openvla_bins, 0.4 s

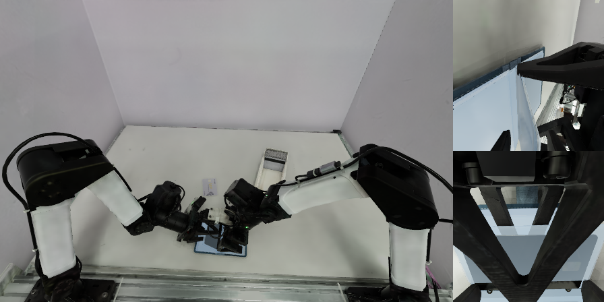R -11 261 686, -55 60 58, 10 -64 76, 84. L -46 252 679, 88 41 24, 47 -65 -60, 31. Camera 664, 2 -76 -65

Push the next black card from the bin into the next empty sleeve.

128 128 128 128 128 128 199 128 128 128 128 128 128 85
